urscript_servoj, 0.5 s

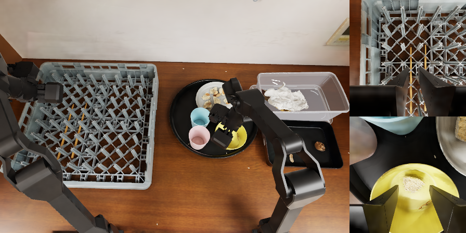R joints 13 114 86 -61 -3 -42, 365 -153 48, 1 6 -100, 81 -58 -2, 45. L joints 32 127 132 -76 12 33, 434 477 200, 38 0 -92, -3 -100 -1, 13. Camera 56 40 805, 44 0 -90, 0 -100 -1
servoj([0.2190, 1.9839, 1.4989, -1.0583, -0.0585, -0.7344]) # right
rq_move(123) # right
servoj([0.5619, 2.2085, 2.3097, -1.3350, 0.2029, 0.5680]) # left
rq_move(216) # left

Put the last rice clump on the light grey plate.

servoj([0.2417, 2.0462, 1.4893, -1.0307, -0.0128, -0.7389]) # right
rq_move(121) # right
rq_move(215) # left
